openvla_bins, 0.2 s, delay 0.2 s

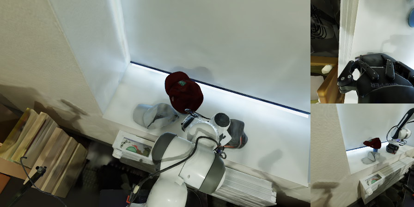R 308 195 1289, 4 36 93, 12 -93 35, 71. Camera 1278, 1 -46 -89

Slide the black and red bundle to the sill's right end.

148 129 128 128 128 128 204
